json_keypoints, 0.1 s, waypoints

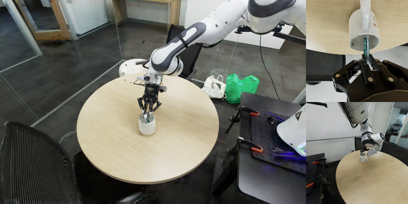R 648 98 142, -5 68 -73, -100 -5 2, 17. Camera 404 554 741, 29 -66 -70, -92 -40 -1
{"arm": {"points": [654.6, 16.4, 229.9, 666.8, 99.2, 141.9, 629.5, 97.2, 142.7]}}

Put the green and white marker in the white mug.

{"arm": {"points": [658.5, 15.3, 216.6, 683.2, 95.8, 126.2, 625.1, 92.8, 126.4]}}
